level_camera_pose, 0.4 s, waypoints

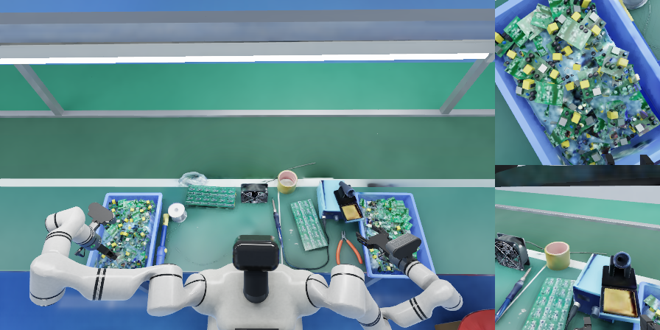R 421 1080 382, -33 57 76, 92 -1 40, 62. L -521 1116 316, 1 100 0, 86 0 -51, 33. Camera 1279, -1 85 53, 100 1 0
R605770346467557576592499540062 L370779329501600500586500449033

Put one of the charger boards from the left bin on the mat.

L370789350498600503596503473035
